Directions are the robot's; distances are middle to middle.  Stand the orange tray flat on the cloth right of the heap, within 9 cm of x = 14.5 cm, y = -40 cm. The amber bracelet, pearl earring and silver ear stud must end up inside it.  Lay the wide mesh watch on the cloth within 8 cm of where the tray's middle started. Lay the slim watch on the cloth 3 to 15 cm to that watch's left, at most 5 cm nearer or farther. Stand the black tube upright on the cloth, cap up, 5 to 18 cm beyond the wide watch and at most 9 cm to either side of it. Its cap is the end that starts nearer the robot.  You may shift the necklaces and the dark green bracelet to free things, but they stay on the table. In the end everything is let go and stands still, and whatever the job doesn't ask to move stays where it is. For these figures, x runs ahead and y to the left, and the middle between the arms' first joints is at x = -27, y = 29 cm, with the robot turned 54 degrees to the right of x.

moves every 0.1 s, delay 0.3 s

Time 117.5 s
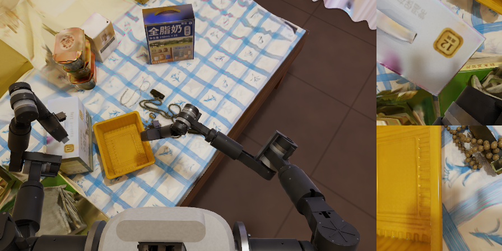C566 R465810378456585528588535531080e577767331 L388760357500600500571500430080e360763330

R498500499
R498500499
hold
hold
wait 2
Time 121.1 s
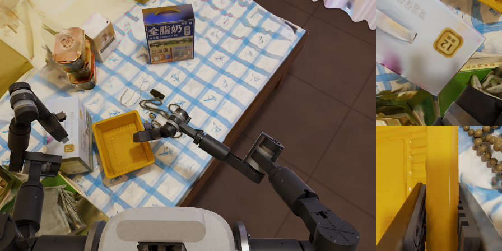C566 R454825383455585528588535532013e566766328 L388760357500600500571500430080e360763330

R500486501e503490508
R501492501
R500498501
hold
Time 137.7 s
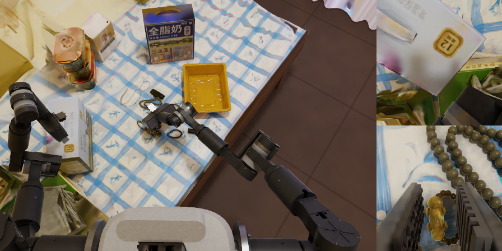C566 R460832418457574552577500564019e559762329 L388760357500600500571500430080e360763330

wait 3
R500501500
R499502500
R500503500
R500503500
hold
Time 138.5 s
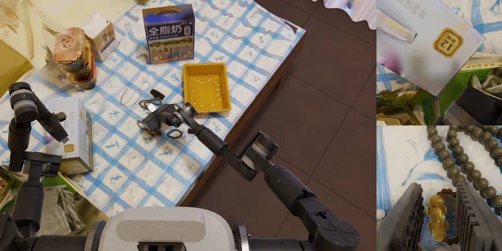C566 R460833418457574552577500564019e559762329 L388760357500600500571500430080e360763330

R500501500
R499502500
R500503500
R500502499
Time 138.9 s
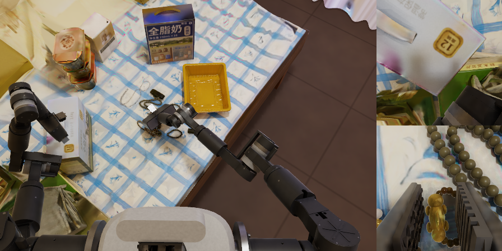C566 R460834418457574552577500564019e558762328 L388760357500600500571500430080e360763330

hold
hold
hold
hold
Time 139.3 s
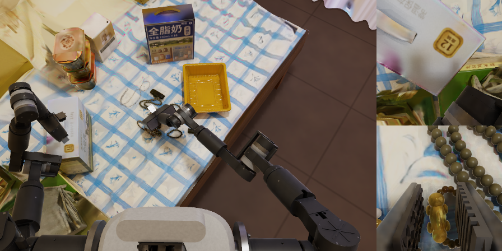C566 R460835418457574552577500564019e558762328 L388760357500600500571500430080e360763330

hold
R500502500
R500502500
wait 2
R500500500500500500481
R500500500500500500481
R500500500500500500492
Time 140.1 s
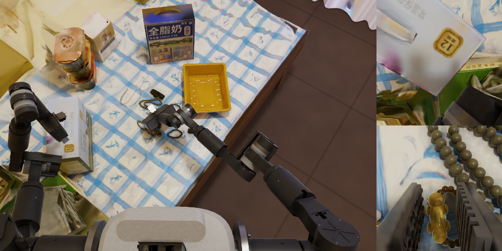C566 R460835418457574552577500564019e558762328 L388760357500600500571500430080e360763330

R500500500500500500492
R500500500500500500492
R500495500
R500490500
R500488501
R500488501
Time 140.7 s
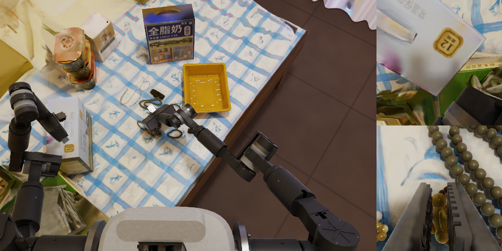C566 R459834418457574552577500564009e558762328 L388760357500600500571500430080e360763330

R500488501
R500488501
R500492501
R500497501
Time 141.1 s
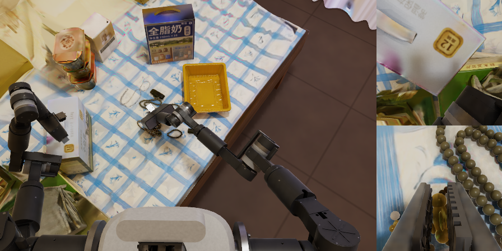C566 R459830417457574551577501564009e559762329 L388760357500600500571500430080e360763330

hold
hold
R510497506498503500492e504497504
R536489519494509497492e514489512
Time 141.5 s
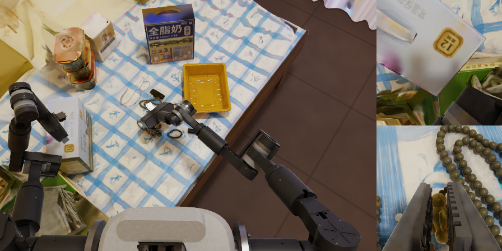C566 R459828417457574551577501564009e560761330 L388760357500600500571500430080e360763330

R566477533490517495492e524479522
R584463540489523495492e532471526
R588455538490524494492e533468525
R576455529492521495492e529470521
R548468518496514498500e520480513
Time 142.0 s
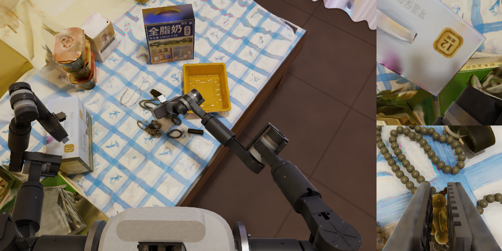C566 R478823424470583548588504548009e567756335 L388760357500600500571500430080e360763330

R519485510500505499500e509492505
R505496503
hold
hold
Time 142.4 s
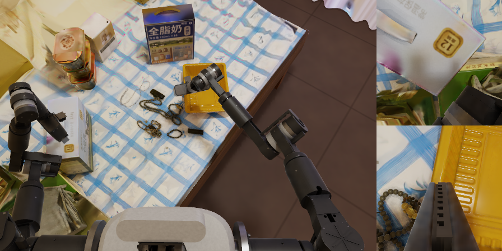C566 R505808435487588545597502523000e577746343 L388760357500600500571500430080e360763330

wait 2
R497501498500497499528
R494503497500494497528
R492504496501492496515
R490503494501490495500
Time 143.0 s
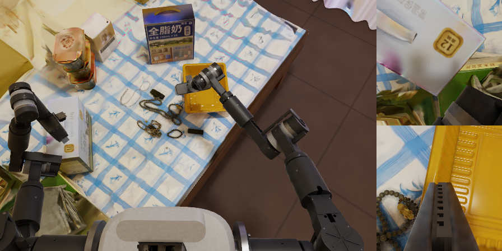C566 R506807435488589545597502524006e577745343 L388760357500600500571500430080e360763330

R490504493501489494500
R489504493501488494500
R489504493501488494500
R489504494501489494500
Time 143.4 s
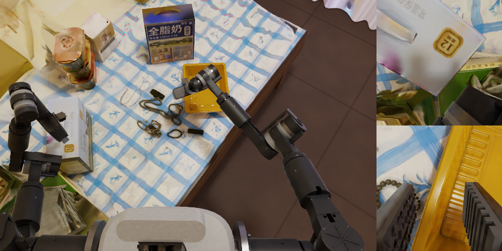C566 R503809433488589544593495537028e575745342 L388760357500600500571500430080e360763330

R489505494501489494500
R489505493501488494500
R491507493501488495500
R493509493501489496500
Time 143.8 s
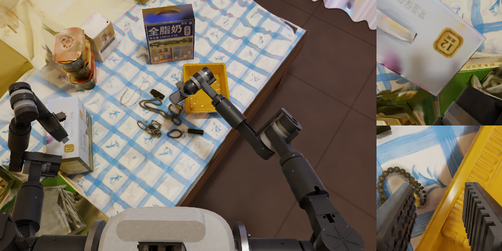C566 R498811430488590543584485553028e572744342 L388760357500600500571500430080e360763330

R495510493501490496500
R497511494501491496500
R498512494501492497500
R499512495501492498500
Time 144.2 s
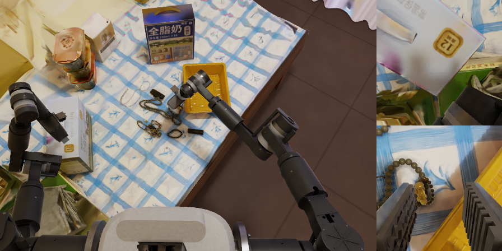C566 R495814428488590543572478566028e570744341 L388760357500600500571500430080e360763330

R500508497501495499500
R500507497501496499500
R500508497501495498500
R500508497501496498500
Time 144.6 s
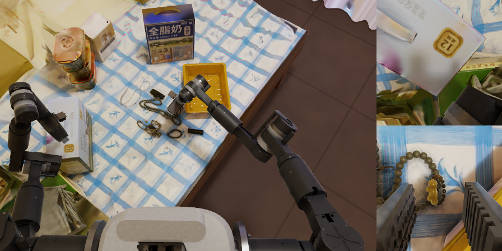C566 R493818425486589542562475574028e570747341 L388760357500600500571500430080e360763330

R499508498500497499500
R499508499500497499500
R499507500
R499506500500498500500
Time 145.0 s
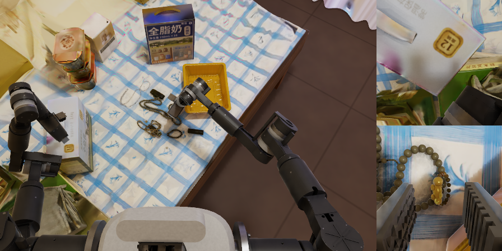C566 R492821424485589543556472578028e571748340 L388760357500600500571500430080e360763330

R500506500
R500505501
R499504501
R499504501500499499500
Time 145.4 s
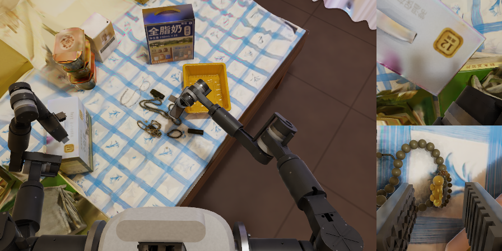C566 R493824425484589543554471579028e571749340 L388760357500600500571500430080e360763330

R499504501
R499503501
R499502500
R499502500
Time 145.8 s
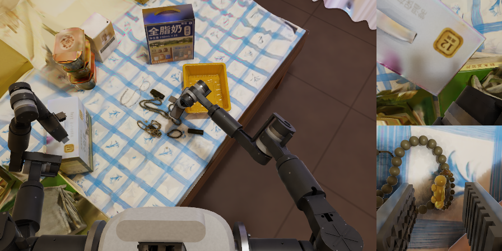C566 R493826425485589542553471580028e570749339 L388760357500600500571500430080e360763330

R499502501
R499502501
R499502501
R500502501
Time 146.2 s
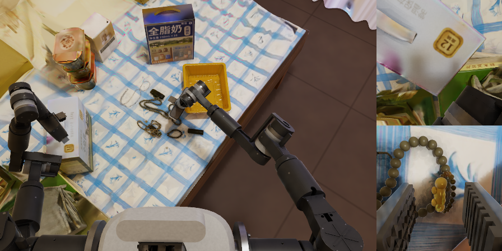C566 R493827425485589542553471580028e569749339 L388760357500600500571500430080e360763330

R500502501
R499502501
R499502500
R499502500
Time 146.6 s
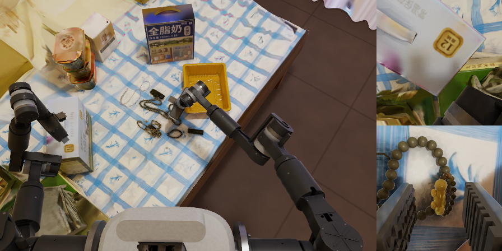C566 R492828426485589542553471580028e568749339 L388760357500600500571500430080e360763330

R500502501
R499502501
hold
hold
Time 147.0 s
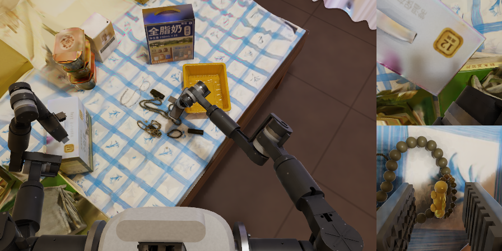C566 R492829426485589542553471580028e567749339 L388760357500600500571500430080e360763330

hold
hold
R500501501501500500491
R500503502501500500491
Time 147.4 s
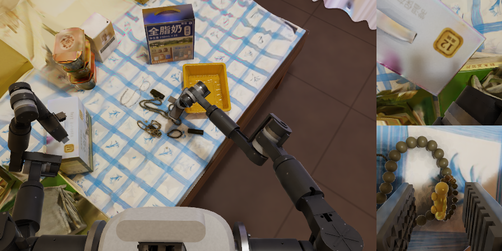C566 R492829426485589542553471580028e567749339 L388760357500600500571500430080e360763330

R500504501
R500503501
R500502501
R500502501
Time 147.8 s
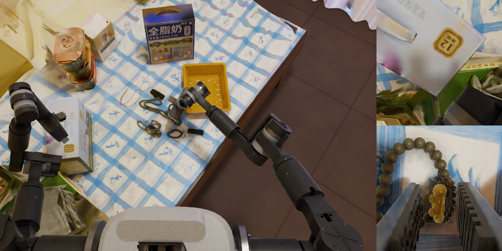C566 R492830427485589543553471580021e566749339 L388760357500600500571500430080e360763330

R500503501
R500502501
R500502502
R499502502
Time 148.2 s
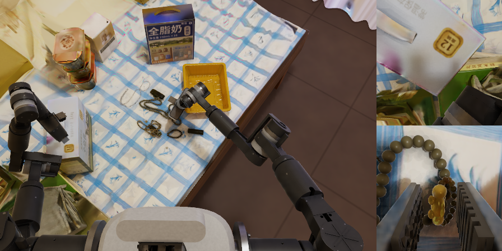C566 R492831427485589543553471580020e566749338 L388760357500600500571500430080e360763330

R499502501
hold
R500502500
R500502501
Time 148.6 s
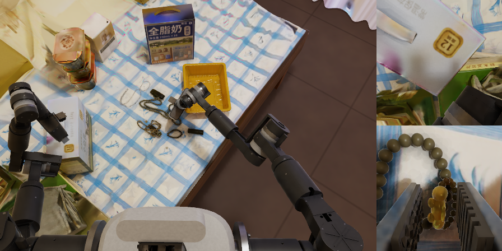C566 R492832428485589543553471580020e565749338 L388760357500600500571500430080e360763330

R500502501
R499502501
R499502501
hold
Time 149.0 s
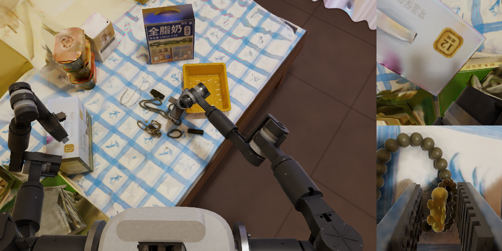C566 R492833428485589543553471580020e564749338 L388760357500600500571500430080e360763330

hold
hold
hold
R500500501
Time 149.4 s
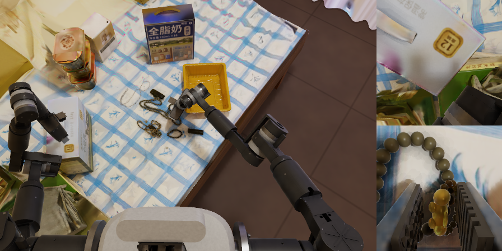C566 R492834428485589543553471580020e563748338 L388760357500600500571500430080e360763330

R500501502
R499501502
R499501501
R499501501
R499501501
R499501501
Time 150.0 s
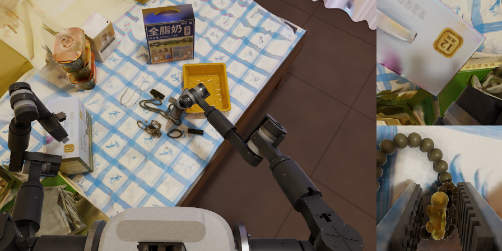C566 R492834428485589543553471580020e562748338 L388760357500600500571500430080e360763330

R499501501
hold
hold
hold
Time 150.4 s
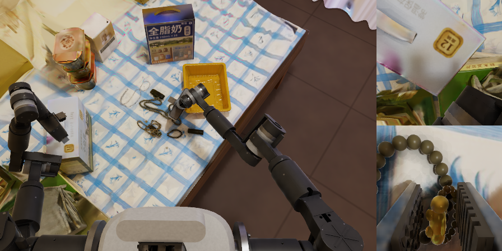C566 R492835429485589543553471580020e561747337 L388760357500600500571500430080e360763330

hold
R500500501500500500495
R500500501500500500495
R500500500500500500495
R500500500500500500495
R500500500499500500495
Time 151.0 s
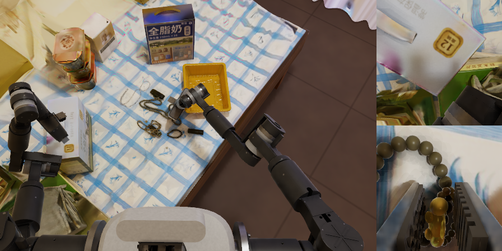C566 R491835429485589543553471580017e560747337 L388760357500600500571500430080e360763330

R501500500500500500495
R500500500500500500495
R500501500500500500495
R500500500500500500495
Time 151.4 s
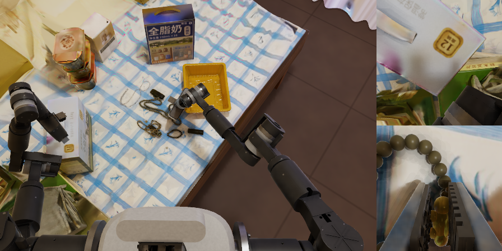C566 R491834429485589543553471580010e560746337 L388760357500600500571500430080e360763330

R501500500500500500507
R500495498
R501492496
R502491496
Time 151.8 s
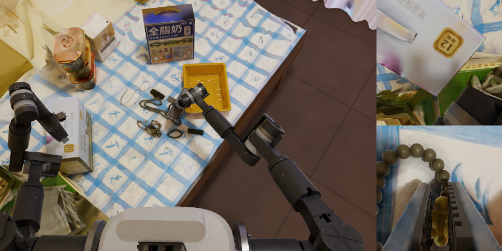C566 R490834429484589543552471580010e560747337 L388760357500600500571500430080e360763330

R503491496
R502490496
R502491496
R501495498
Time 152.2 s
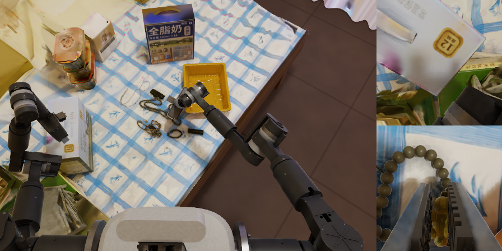C566 R491830428484589543553471580010e563748338 L388760357500600500571500430080e360763330

hold
hold
hold
R501488499498502501500e504496503
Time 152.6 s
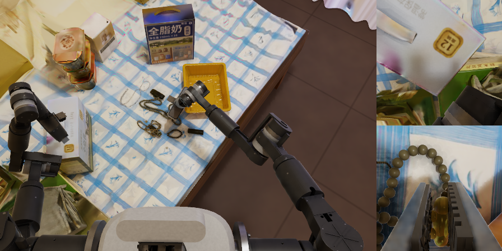C566 R491828426484589543552471580010e567748339 L388760357500600500571500430080e360763330

R503461495496508504500e512487509
R504441493495512505500e518481513
R505450495497508503500e513483510
R502477499499503501500e506492504
R501495501
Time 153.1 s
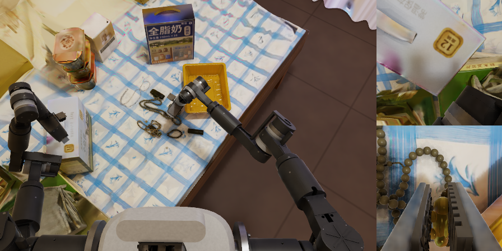C566 R492818423485591539560477576010e570746341 L388760357500600500571500430080e360763330

hold
hold
hold
R516508510498505503500e508506500
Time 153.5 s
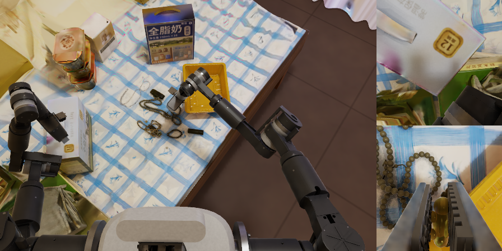C566 R493808423485591538565480574010e573743343 L388760357500600500571500430080e360763330

R553527531493515510500e526519498
R587544543489523515500e538527497
R580541532491521512500e534522496
R540521512496510504500e516510498
R509505502
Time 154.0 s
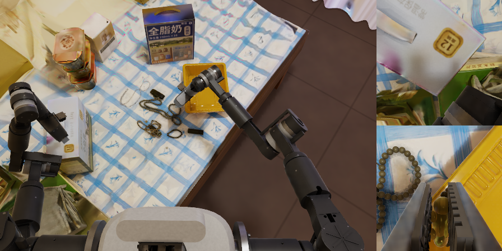C566 R506815431480592535576491565010e578746342 L388760357500600500571500430080e360763330

hold
hold
hold
hold
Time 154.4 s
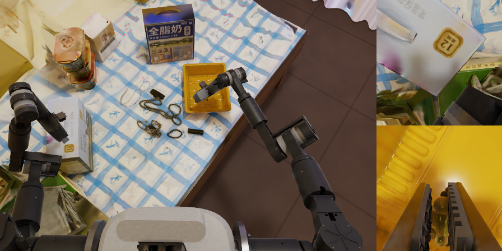C566 R523824437479592532584500554010e586751342 L388760357500600500571500430080e360763330

R499505500
R500511500
R500512499
R500511499
R500507499
R500507499
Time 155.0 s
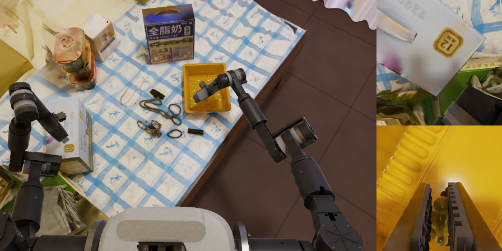C566 R523826437479592533584500554010e585751341 L388760357500600500571500430080e360763330

R500508500
R500508500
R499507500
R499506500
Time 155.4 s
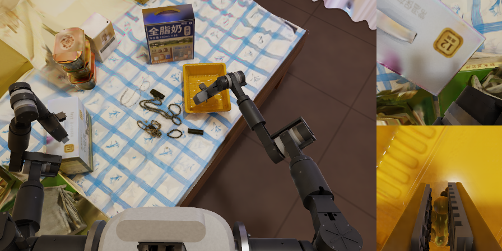C566 R523829437479592532584500554010e584752341 L388760357500600500571500430080e360763330

R500505499
R500502499500500500514
R500501500500500500513
hold
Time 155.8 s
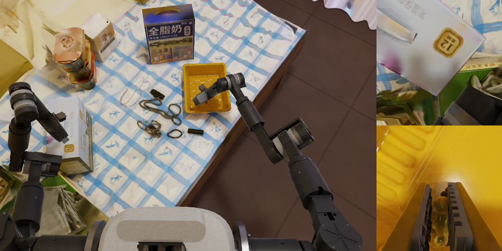C566 R523832437479592532584500554010e583753341 L388760357500600500571500430080e360763330

hold
hold
hold
R500494500500500500504
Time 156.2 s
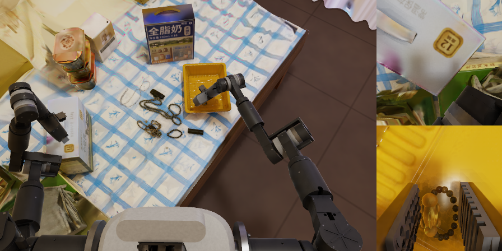C566 R523832437479592532584500554023e583753341 L388760357500600500571500430080e360763330

R500489500
R501487501500500500507
R500487500500500500506
R500492501
R501498501
